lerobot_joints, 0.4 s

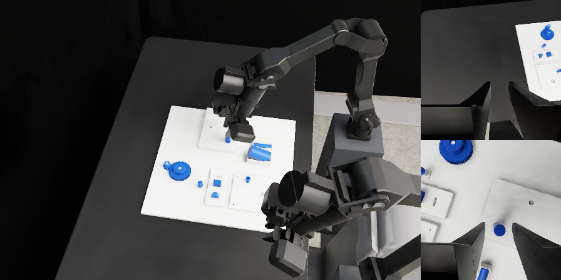R joints 15 100 70 -38 0 1, 382 -145 76, 36 10 -93, 26 -97 0, 33. L joints 11 69 89 -77 10 16, 265 270 294, 56 -7 -82, -14 -99 -1, 22. Camera 321 694 1096, 8 -61 -79, -99 -13 0
{"right_j1.pos": 15.4, "right_j2.pos": 99.9, "right_j3.pos": 70.1, "right_j4.pos": -38.4, "right_j5.pos": 0.1, "right_j6.pos": 0.5, "right_grip.pos": 38, "left_j1.pos": 11.1, "left_j2.pos": 68.6, "left_j3.pos": 88.5, "left_j4.pos": -76.8, "left_j5.pos": 10.4, "left_j6.pos": 16.2, "left_grip.pos": 25}

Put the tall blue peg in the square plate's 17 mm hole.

{"right_j1.pos": 15.1, "right_j2.pos": 100.6, "right_j3.pos": 68.1, "right_j4.pos": -35.6, "right_j5.pos": -0.1, "right_j6.pos": 0.4, "right_grip.pos": 37, "left_j1.pos": 11.1, "left_j2.pos": 68.6, "left_j3.pos": 88.5, "left_j4.pos": -76.8, "left_j5.pos": 10.4, "left_j6.pos": 16.2, "left_grip.pos": 25}
